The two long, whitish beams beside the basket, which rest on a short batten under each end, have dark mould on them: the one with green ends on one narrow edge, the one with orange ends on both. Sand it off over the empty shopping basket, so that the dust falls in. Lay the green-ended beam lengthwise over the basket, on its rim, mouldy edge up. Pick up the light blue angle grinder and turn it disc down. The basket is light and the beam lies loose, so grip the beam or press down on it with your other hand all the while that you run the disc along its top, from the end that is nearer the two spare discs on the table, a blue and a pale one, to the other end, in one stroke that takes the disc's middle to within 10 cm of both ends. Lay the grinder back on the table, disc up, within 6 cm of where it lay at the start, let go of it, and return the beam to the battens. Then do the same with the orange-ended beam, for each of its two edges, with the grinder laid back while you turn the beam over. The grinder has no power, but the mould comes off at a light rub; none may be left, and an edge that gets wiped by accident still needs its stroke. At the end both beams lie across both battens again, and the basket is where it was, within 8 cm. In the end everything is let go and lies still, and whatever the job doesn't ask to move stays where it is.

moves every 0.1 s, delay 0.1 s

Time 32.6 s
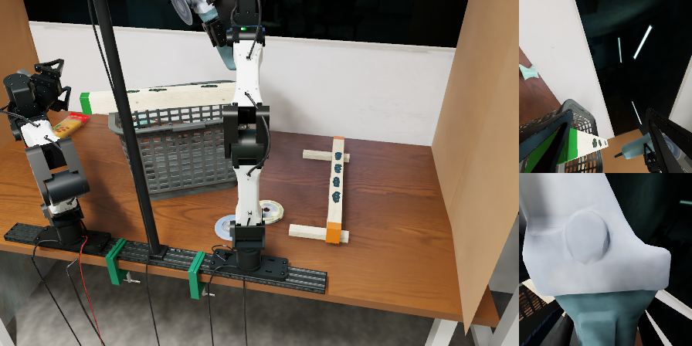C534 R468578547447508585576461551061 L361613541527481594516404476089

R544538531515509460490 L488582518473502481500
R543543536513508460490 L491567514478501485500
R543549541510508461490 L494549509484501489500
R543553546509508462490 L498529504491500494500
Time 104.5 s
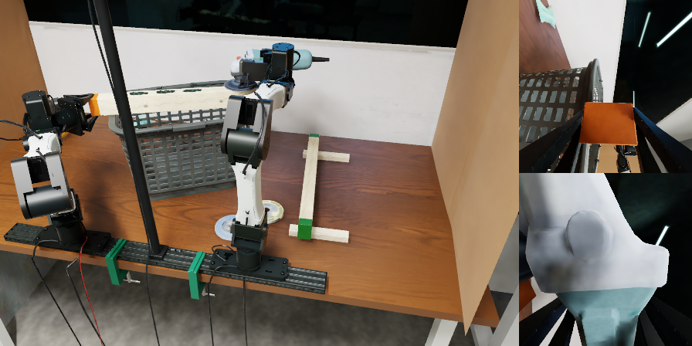C534 R500612565475499597500400499061 L378635540548500588498400501054

R443538486492497495490
R449538487492499494490
R452539487492500494490
R454539488492501493490
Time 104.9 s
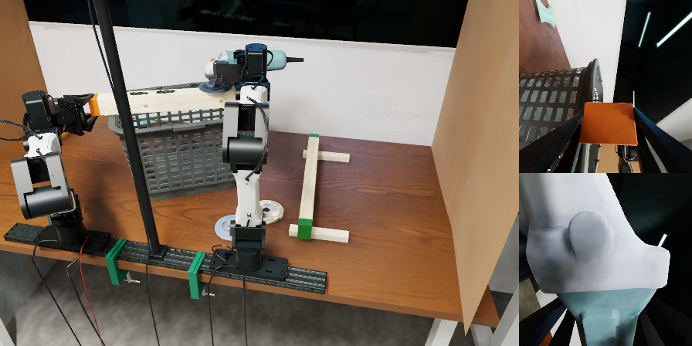C534 R481612562471500596499400500062 L378635540548500588498400501054

R453540487492501493490
R453541487492500492490
R453541487492500492490
R453541487492500491490
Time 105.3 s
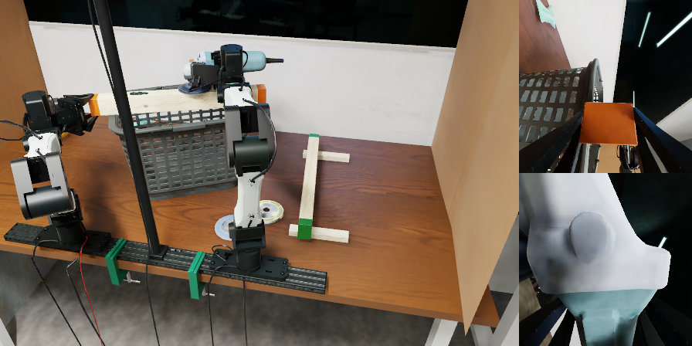C534 R466612560472500596498400500061 L378635540548500588498400501054

R453542487493500490490
R452542487493500490490
R451543488493499489490
R451544491493499489490
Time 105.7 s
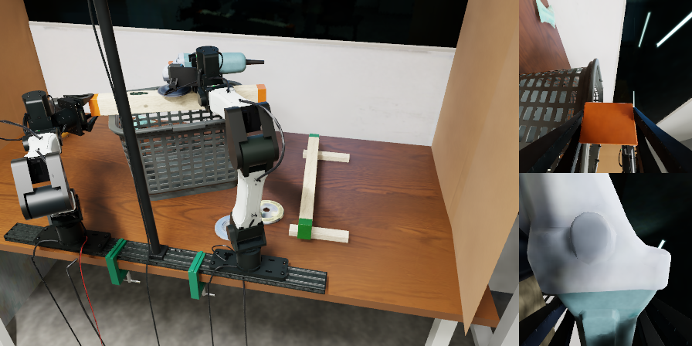C534 R451612555472500596497400499062 L378635540548500588498400501054

R451544494493500488490
R450544496493501488490
R447544497493500486490
R445544496493499486490
